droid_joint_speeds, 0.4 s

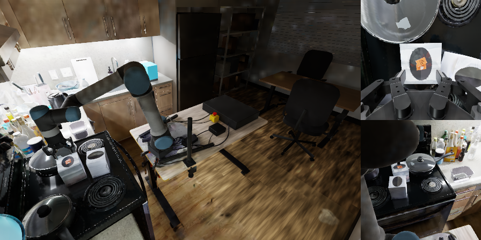R joints -208 -75 98 -113 -90 71, 563 -151 194, 0 0 -100, -99 16 0, 62. Camera 568 789 885, -58 -58 -56, -71 71 0

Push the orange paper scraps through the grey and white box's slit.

[0.00, 0.03, 0.04, -0.07, 0.00, -0.04, 0.74]
